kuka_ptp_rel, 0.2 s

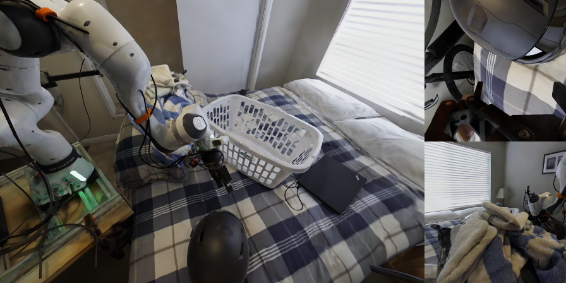R joints -42 33 -10 -113 -83 148 45, 363 -569 176, -18 -70 -69, 25 65 -72, 88. Camera 94 -728 732, 55 47 -69, 66 -75 1

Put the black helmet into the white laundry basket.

PTP_REL {A1 0.76, A2 2.10, A3 -0.65, A4 1.07, A5 -2.09, A6 -0.27, A7 0.61}
GRIP(88.6)
